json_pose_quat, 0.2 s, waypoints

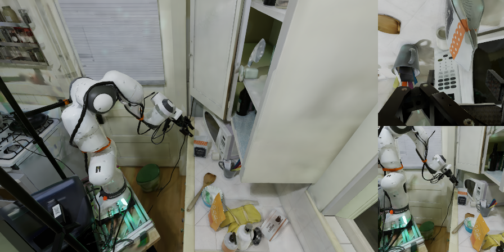R 547 20 233, 48 -46 -75, 70 72 0, 70. Camera -10 -688 1025, 46 62 -63, 80 -60 0
{"arm": {"position": [0.547, 0.020, 0.233], "rotation": [0.329, 0.352, 0.866, -0.132], "gripper": 0.070}}

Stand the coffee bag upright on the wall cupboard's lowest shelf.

{"arm": {"position": [0.560, 0.033, 0.221], "rotation": [0.334, 0.355, 0.862, -0.138]}}
